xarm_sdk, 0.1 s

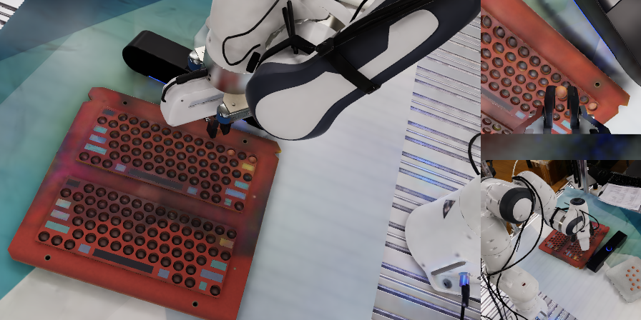R 443 -7 75, 0 1 -100, -71 -70 -1, 15. Camera 385 415 733, 1 -50 -87, -93 -31 18
arm.set_servo_cartesian([443.2, -6.8, 74.6, -179.4, 0.6, -45.6])
arm.set_gripper_position(150)

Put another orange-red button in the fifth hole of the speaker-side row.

arm.set_servo_cartesian([443.9, -3.3, 54.8, -179.9, 0.2, -46.9])
arm.set_gripper_position(102)
